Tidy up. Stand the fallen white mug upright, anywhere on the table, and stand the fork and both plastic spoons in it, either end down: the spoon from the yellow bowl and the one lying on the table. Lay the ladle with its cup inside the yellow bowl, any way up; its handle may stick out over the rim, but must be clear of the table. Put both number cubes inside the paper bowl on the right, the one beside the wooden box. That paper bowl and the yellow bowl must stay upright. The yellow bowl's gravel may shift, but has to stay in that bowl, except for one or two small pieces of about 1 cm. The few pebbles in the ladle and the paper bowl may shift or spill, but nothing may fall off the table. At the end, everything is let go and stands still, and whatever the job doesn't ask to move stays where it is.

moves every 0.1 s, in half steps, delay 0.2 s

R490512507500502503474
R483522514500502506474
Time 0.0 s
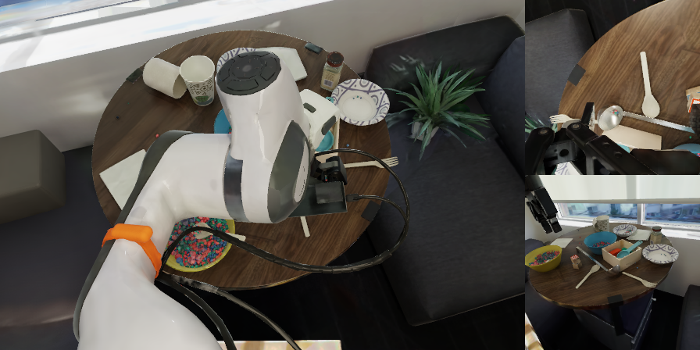C563 R522662321526596503404526501087e470582204

R466542528499506513476
R452558539500508517486
R450562544498510518495
R447566546498510518500
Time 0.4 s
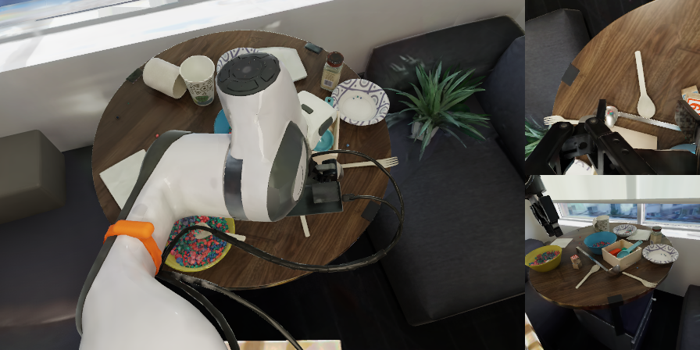C563 R518666323523597503403523502061e471580207

R446568548498512521500
R445568549498512521500
R463548537499510516500
R467544535500510514500
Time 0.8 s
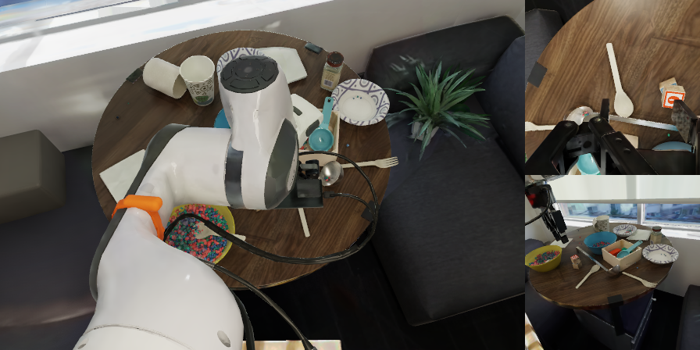C563 R510676328514599501401513506061e473578214

R472536534500510514500
R469532534500508514500
R473530532500508511500
R477524531499508510500
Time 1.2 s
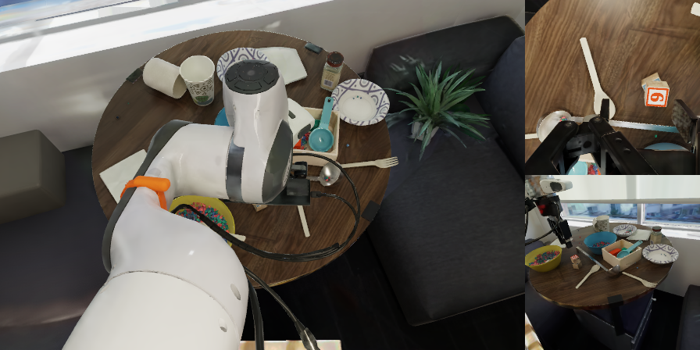C563 R505683332507600500401507508061e475576221

R483516525500506508500
R486512525500506508500
R489510523501506507500
R489508523500506506500
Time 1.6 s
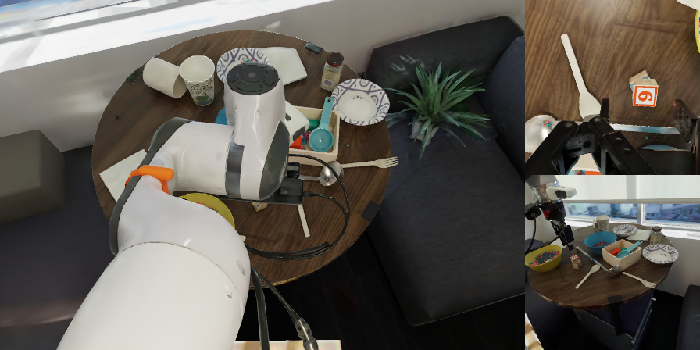C563 R502687334504600500401504510061e476575225

R489508523500506506500
R487508521500506506500
R490506521500506506500
R494502517500504506500
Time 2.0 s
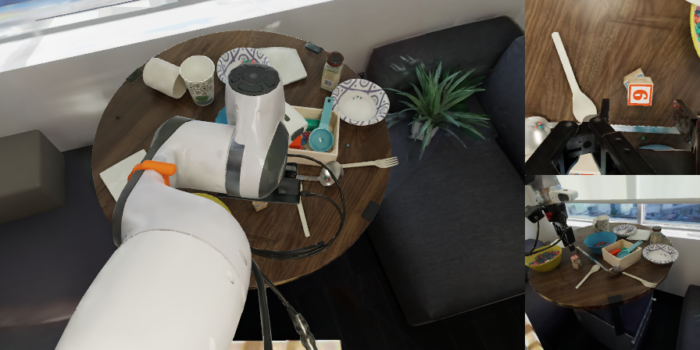C563 R500689336502600500401502511061e476575228

R496498516
R497496514
R499496513
R499496513
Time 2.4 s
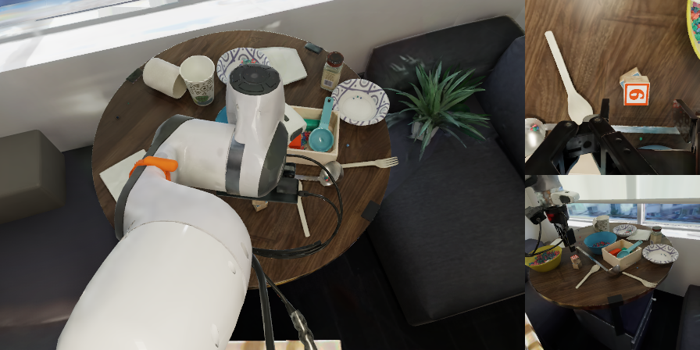C563 R500690336501600499401501511061e476575229

R500496511
R500498508
hold
hold
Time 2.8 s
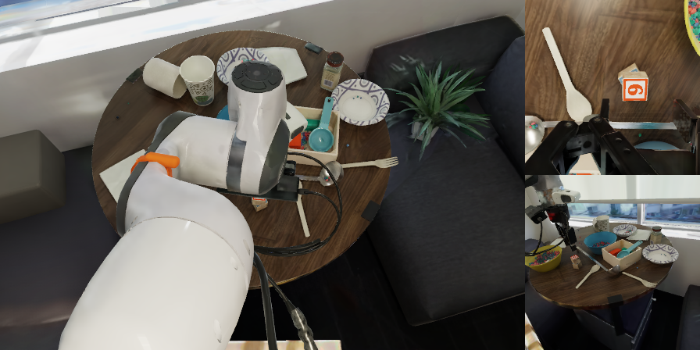C563 R500689338500600500401500513061e477575230

hold
R499498496
R499498496
R499498496
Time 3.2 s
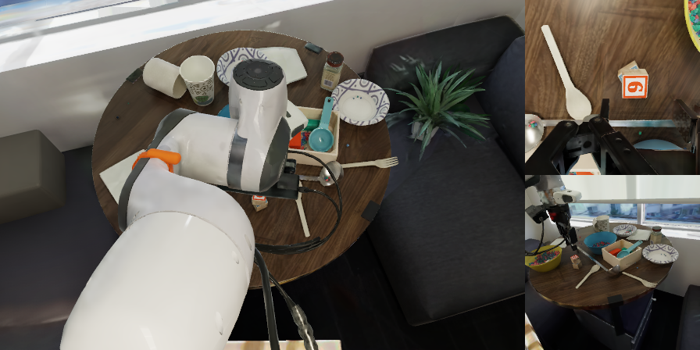C563 R500690338499600500401499513061e477575231

R499498496
R499498496
R499498496
R499498496
R500508494499500499490
R501518496499498499490
R503542494499496499492
R504564493500494500500
R506582497501492499500
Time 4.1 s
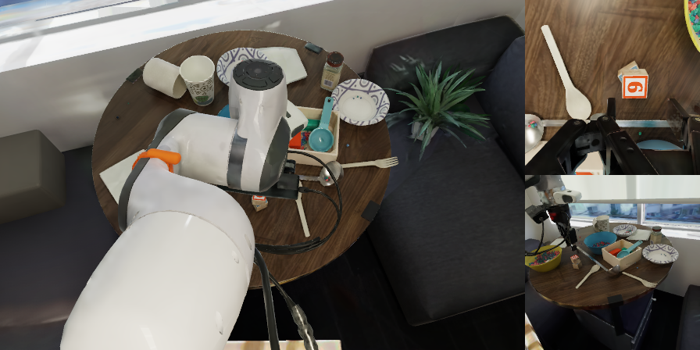C563 R499690338499600499401499513051e477575232

R506590500501492499500
R504578501501494499500
R504562504
R504540504
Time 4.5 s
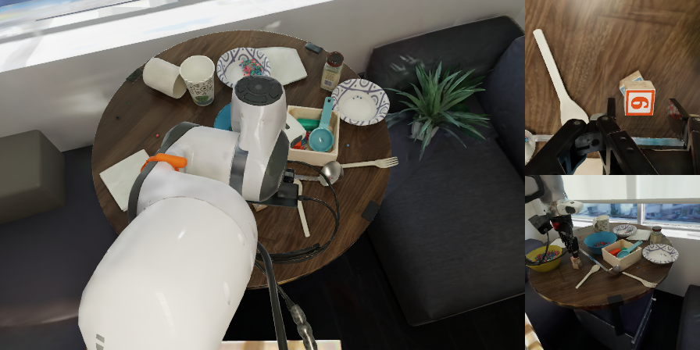C563 R500701337500600498401500511051e477575236

R504522504
R503512503506496500500
R503508503506496500500
R501508501506496500500
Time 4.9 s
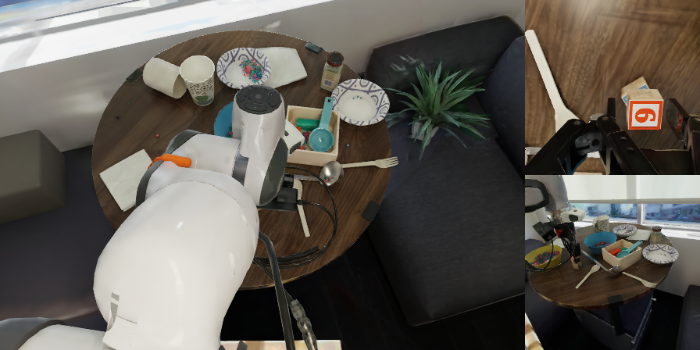C563 R500705337500600497401500511051e478575240

R501508501
R500508500503498500460
R499506499503498500460
R499502499501500501460
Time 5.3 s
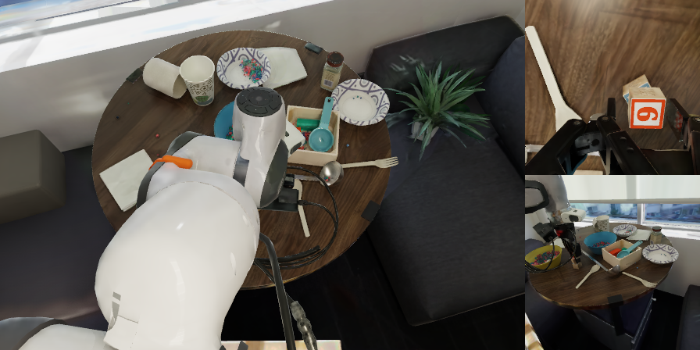C563 R500705337500600499400500510049e478575240

R500500500500500500460
R500498500500500500469
R500498500500500500469
R500498500500500500469
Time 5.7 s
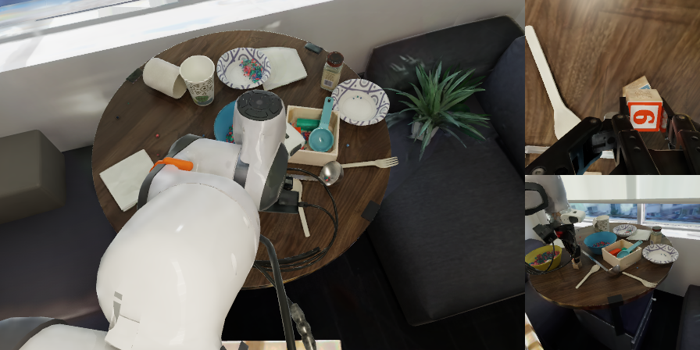C563 R500706337500600500400500509031e478575240

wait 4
R500486500
R500474500
R500448500
R500422497
R500416494
R500418494
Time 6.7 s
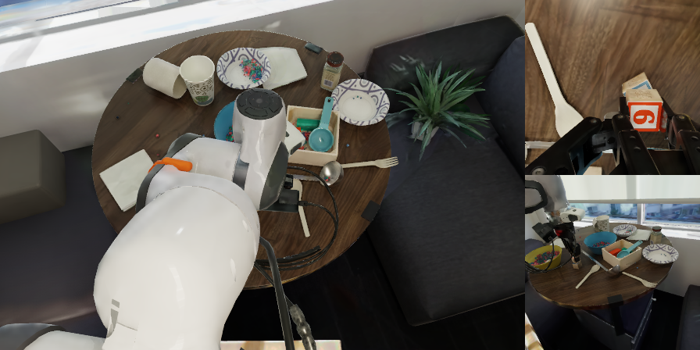C563 R500702338500600501400500509030e478575238

R500442492
R500464492
R500482492494500497490
R501490493494500497490
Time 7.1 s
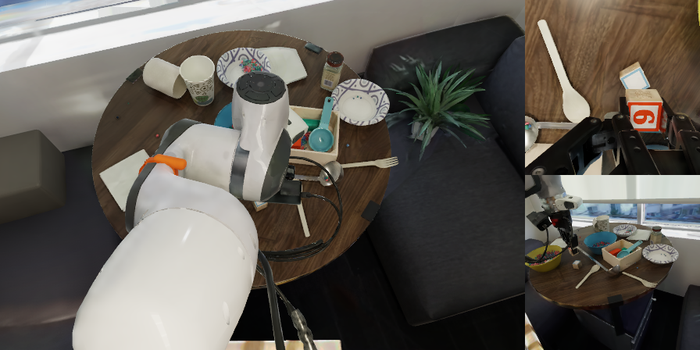C563 R500693338499600502400499509030e477575232

R501492493493500499490
R501492493493500499490
R503492497
R503494500
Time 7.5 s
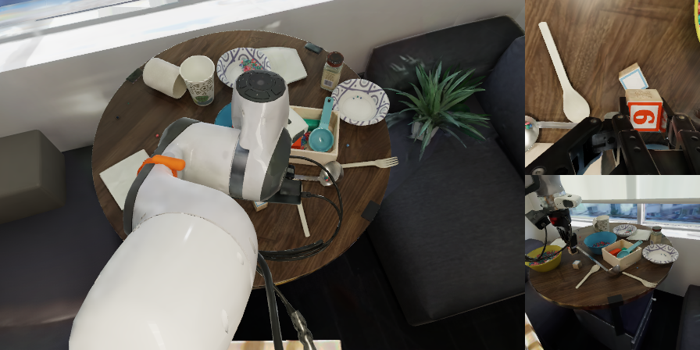C563 R500693337499600501400499509030e477575231

R503496500
hold
R504502501
R504502501
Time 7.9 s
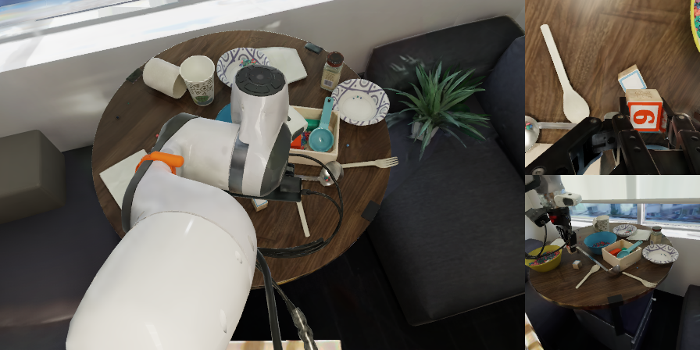C563 R500692337499600500400499509030e477575231

R504502501
R503502500
R503502500
hold
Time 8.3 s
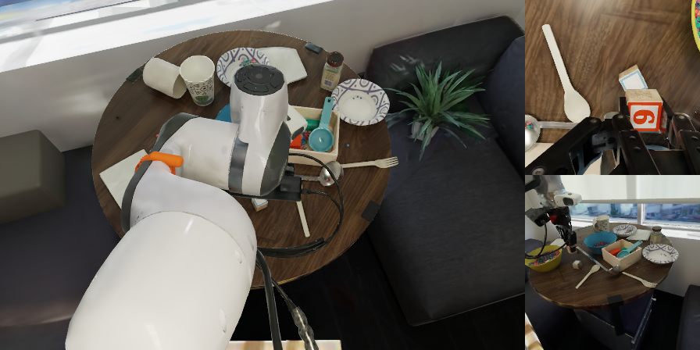C563 R500691337499600500400499509030e477575231

hold
hold
R504492504
R507480507
R525468526
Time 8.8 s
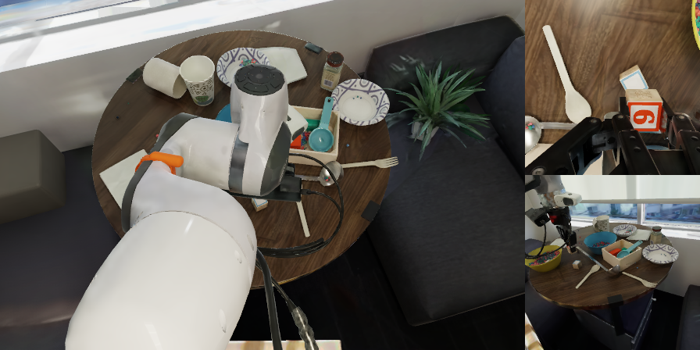C563 R500691337500600499400500509030e477575231

R544458544
R541466541
R551482551
R559496560
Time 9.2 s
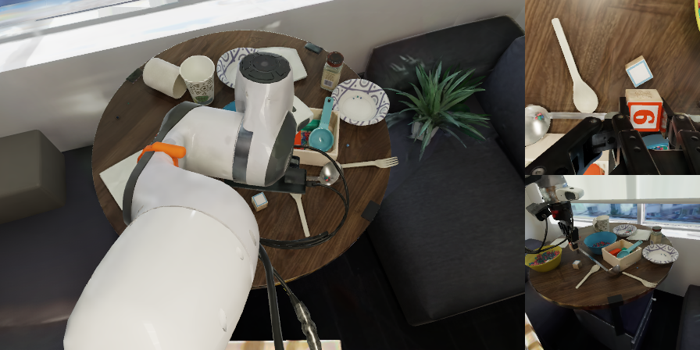C563 R504686341500600500401500511030e477575233

R568504568
R553506554
R553510560499494504490
R555512564499496504490
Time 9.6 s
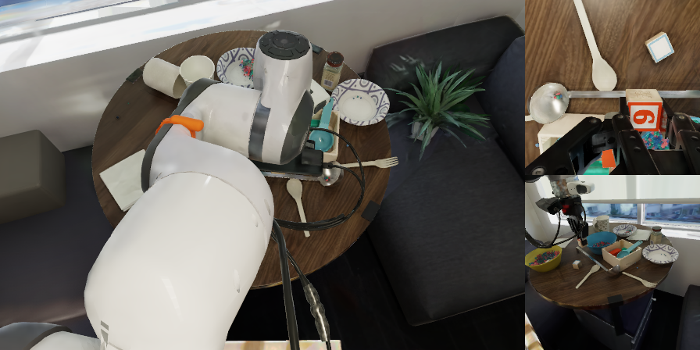C563 R513685349502600500401502511030e479575241

R560512572500496506490
R548510560500496506490
R551512562500496506490
R552510567500496506490
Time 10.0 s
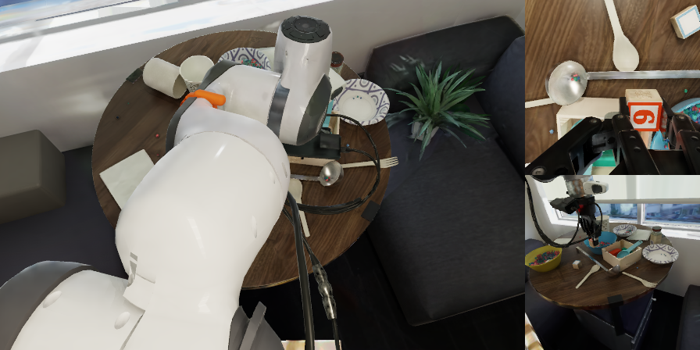C563 R521686357502600499401503511030e480577252

R560510575501496507490
R549508561503494506490
R552510564501494504490
R555510567501496504490
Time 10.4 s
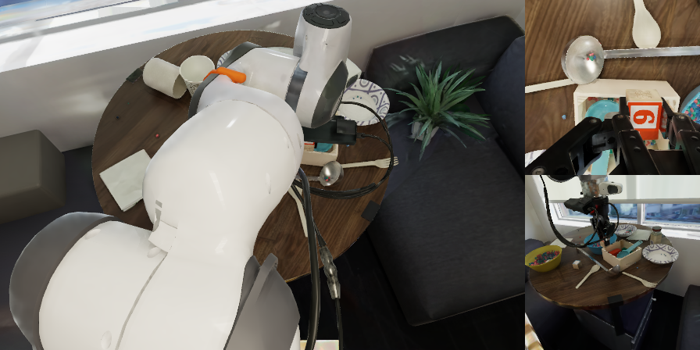C563 R528688365502600499401502511030e483579261

R563510575501496504490
R551508562501496504490
R555510567501496504490
R558510570501496504490
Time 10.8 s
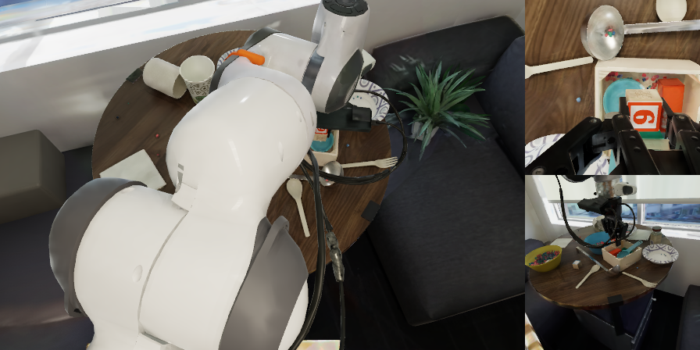C563 R536690373502600499401502511030e485583271

R566508578503494506490
R553506565503494506490
R556510568501494504490
R558510572501494504490
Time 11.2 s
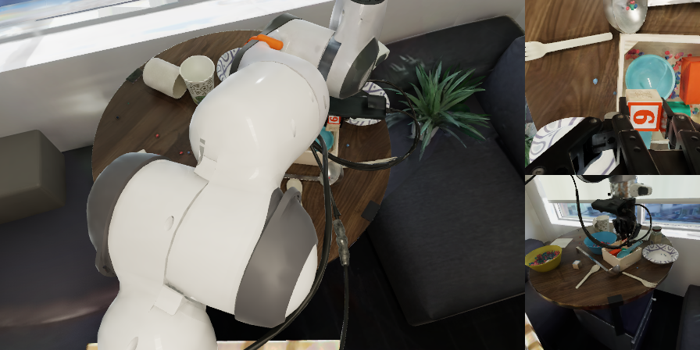C563 R544691380501600499401502511030e488589280

R563510584503496503490
R549508570503496503490
R552514572503494503490
R555518575504494504490
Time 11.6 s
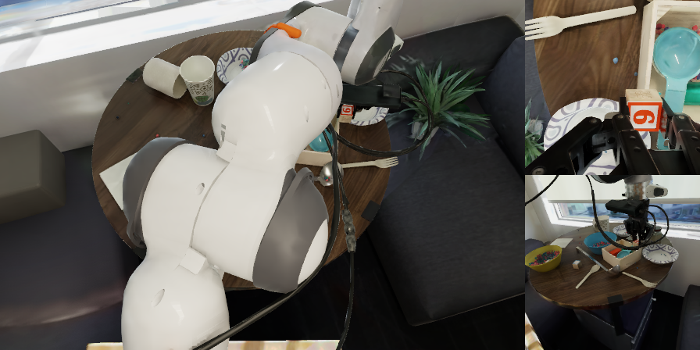C563 R552693388501600498401502512030e493596288

R542510565504494504490
R535510558506494503490
R527508550506494503490
R520506545506494503490
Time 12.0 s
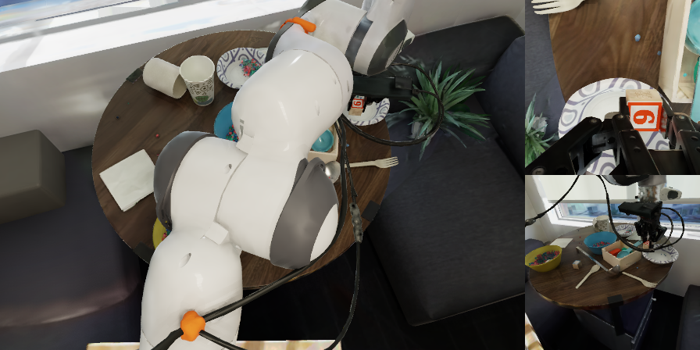C563 R559696394501600497401502512030e497604295

R517504543504494504490
R515504541504494504490
R515506538506492503490
R513520535506492503490
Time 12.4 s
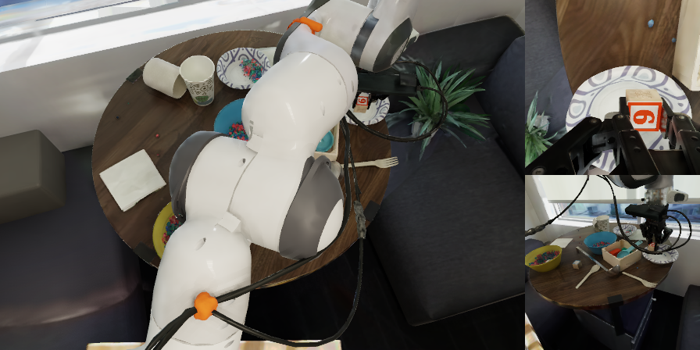C563 R562698398501600497401501512030e499609298

R508532531506492503490
R503540528506494503490
R501540527506494503490
R501534527507494501490
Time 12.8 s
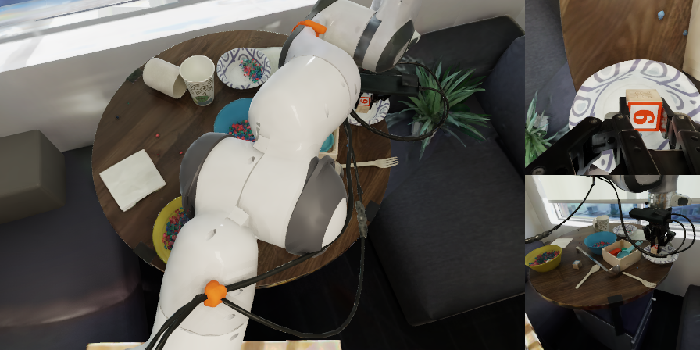C563 R564703399501600496401501512030e501613300

R504526530510494501490
R504514530511494500490
R504510530511494500490
R503508528511494500490
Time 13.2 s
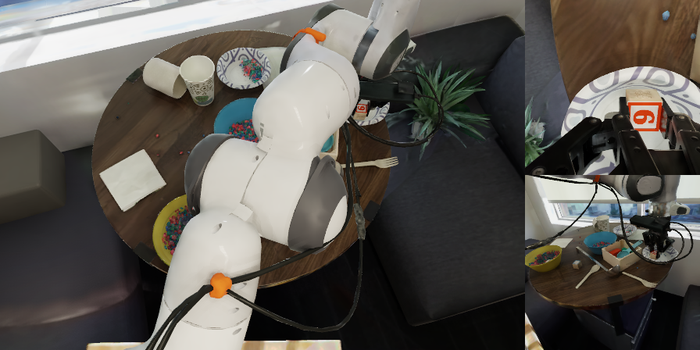C563 R563709399500600495401500512030e502616302

R503510528511494500490
R501514527511494500490
R503512525510494501490
R501510524510494501490
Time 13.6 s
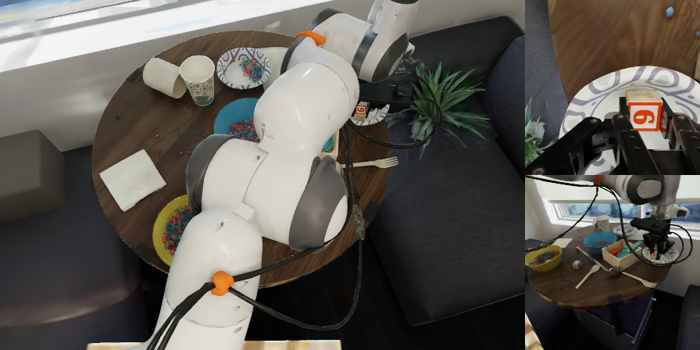C563 R564711399500600495401501512030e502617302

R503506523510494501490
R503504523508494500490
R503504523508494500490
R503504523508494500490
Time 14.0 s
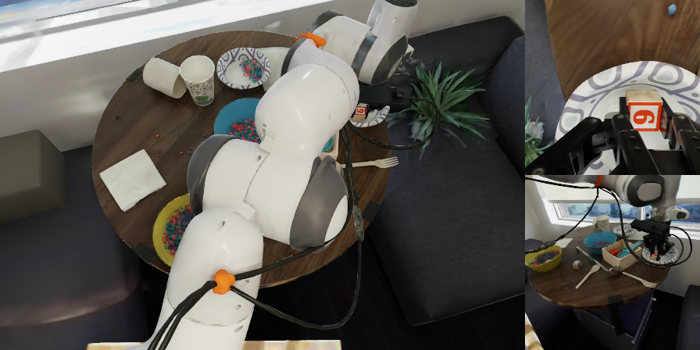C563 R564712400500600495401500512030e502617302

R503504523508494500490
R503504523508494500515
R503502520508494500515
R501500516507496499515
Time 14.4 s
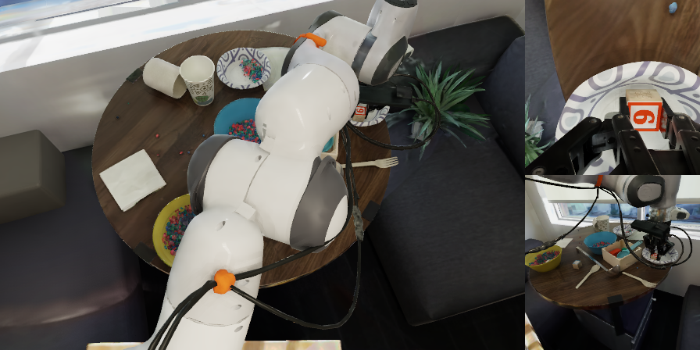C563 R564712400500600497401500511030e502618302

R501498510504498499510
R500496503
R499494499
R499494499
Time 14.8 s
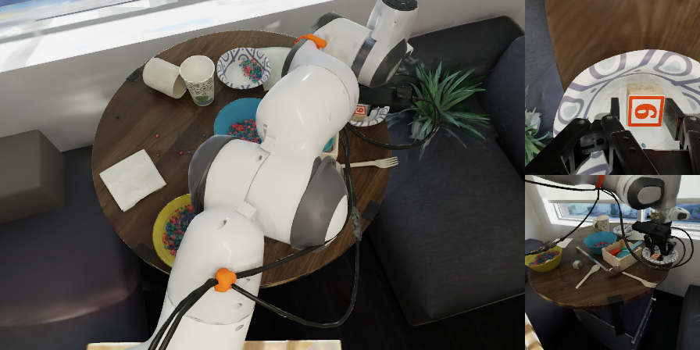C563 R564713403500600500400500509046e502618303

R497494497
R497496497
R497496497
R497496497
R497496497
R499496496
R499496496
R499496496
R500498494
R500500494
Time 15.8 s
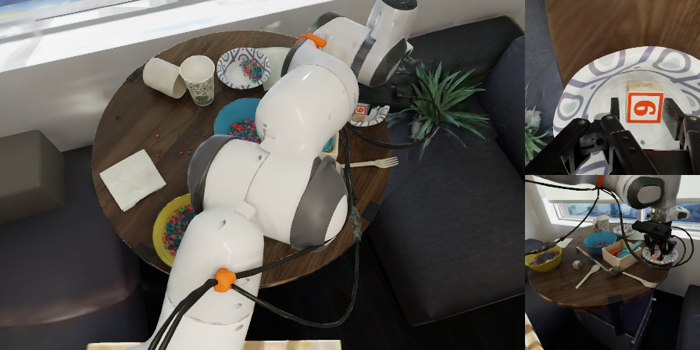C563 R564712403500600500400500509046e502618303

R500502494
R497502494
R497502494
R497502494
R497500497
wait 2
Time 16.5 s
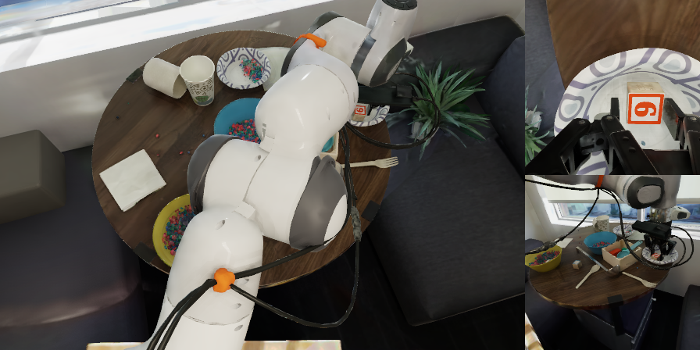C563 R564713403500600500400500509046e502618303

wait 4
R500490500
R500480500
R500454500
R500430497
R499406496
R499392496
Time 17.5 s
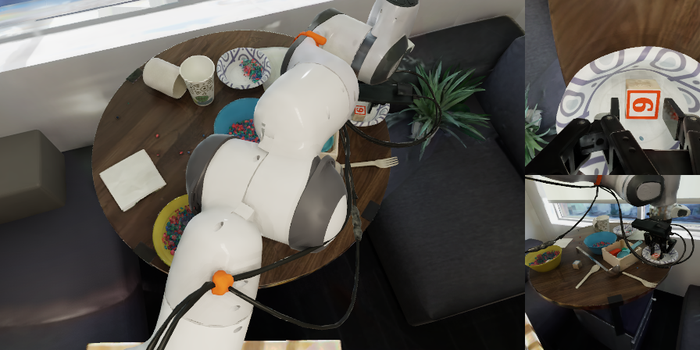C563 R564708403500600500400500509046e502615301

R483394480497496500500
R468404464496492499500
R452436446496486499516
R438464429496484499516
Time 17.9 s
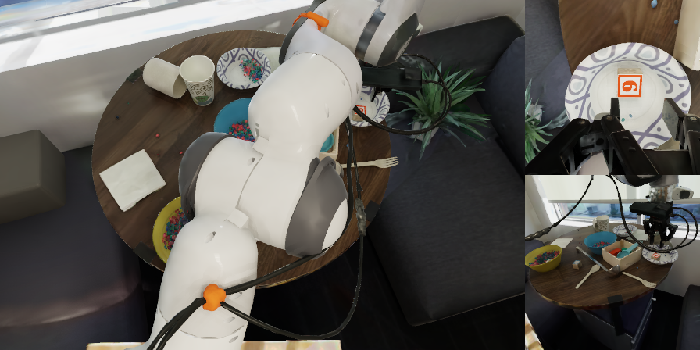C563 R561692401499600501400499509046e500609297

R431486416496480499513
R452496435499484496500
R452502435500484494500
R449506435501482496500
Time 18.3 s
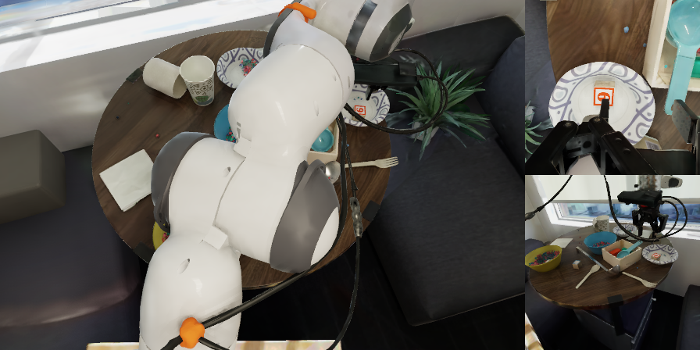C563 R552687393498600499400498502062e495599290

R441508429503480494500
R455504443503482494500
R451502442503482494500
R447500440504482496500
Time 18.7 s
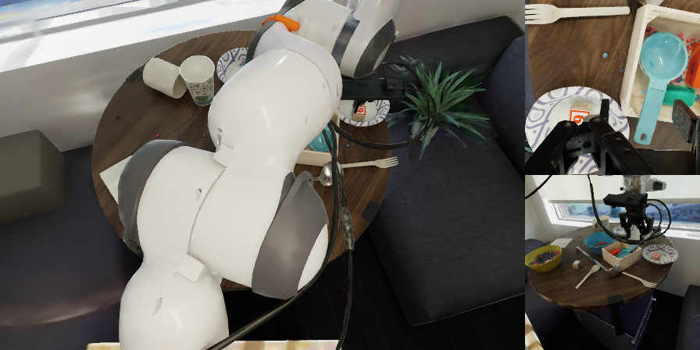C563 R544689384498600498400498496062e490591282

R441502435504480496500
R452500449504482496500
R449498446504482496500
R448498445506482494500
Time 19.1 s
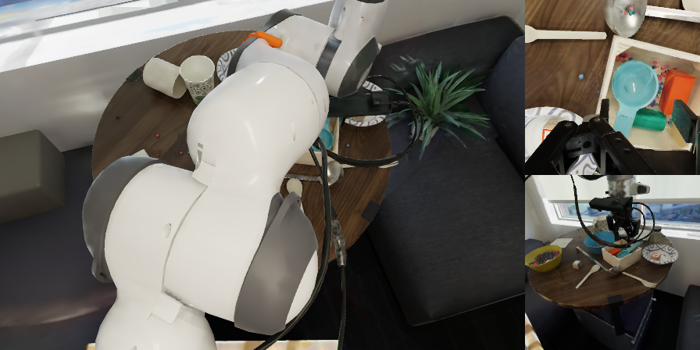C563 R536690375497600498401497490062e487585274

R442500439504480493500
R455498452504482493500
R452496452506482494500
R451496450506480494500
